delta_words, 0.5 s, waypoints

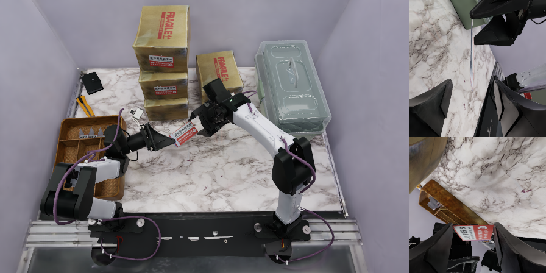R -25 824 472, -41 87 29, 56 49 -67, 52. L -124 829 414, 90 5 44, 26 -87 -43, 54. Camera 982, 1 89 46, 100 -1 0

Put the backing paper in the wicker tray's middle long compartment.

R right 0 close 6 L down 1 tipaway 0 close 40
